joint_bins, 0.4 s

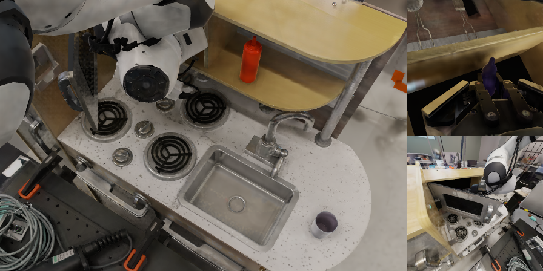R joints -16 38 22 -108 130 154 -137, 723 120 278, 73 50 -47, -36 86 36, 25. Camera 232 -315 913, 40 28 -87, 57 -82 0

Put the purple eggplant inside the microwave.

127 129 130 128 128 129 127 0
